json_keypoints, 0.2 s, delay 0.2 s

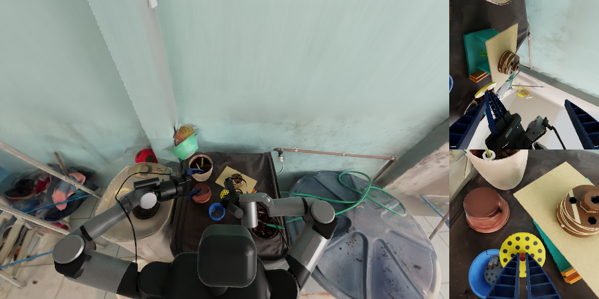R 406 -32 162, 60 30 -74, 43 -90 -2, 7. L 430 103 278, 53 -77 -36, 47 -10 88, 101. Camera -51 -15 1063, 67 0 -75, 2 -100 1
{"right": {"points": [334.2, -67.7, 251.5, 400.2, -19.9, 162.4, 411.7, -44.2, 162.0]}, "left": {"points": [366.5, 194.8, 322.0, 458.4, 97.1, 331.7, 401.8, 108.7, 224.9]}}

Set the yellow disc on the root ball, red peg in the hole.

{"right": {"points": [346.1, -34.2, 249.7, 430.4, 17.9, 181.2, 438.8, -0.3, 180.7]}, "left": {"points": [366.6, 194.9, 322.0, 458.6, 97.1, 332.0, 401.7, 108.8, 224.6]}}
